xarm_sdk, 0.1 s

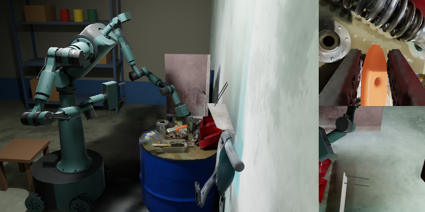R 198 -109 405, 56 83 0, -2 1 100, 85. L 582 167 86, 43 -26 -87, 32 -85 41, 17. Camera 580 -1714 910, -10 93 -34, 99 10 0
right.set_servo_cartesian([198.1, -108.7, 405.1, 89.8, 1.0, 145.7])
right.set_gripper_position(845)
left.set_servo_cartesian([581.5, 167.4, 85.9, 154.5, -16.4, 28.5])
left.set_gripper_position(172)

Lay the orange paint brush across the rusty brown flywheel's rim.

right.set_servo_cartesian([198.3, -108.8, 405.1, 89.8, 1.0, 145.7])
right.set_gripper_position(850)
left.set_servo_cartesian([561.1, 185.1, 75.5, 156.3, -10.9, 27.5])
left.set_gripper_position(0)
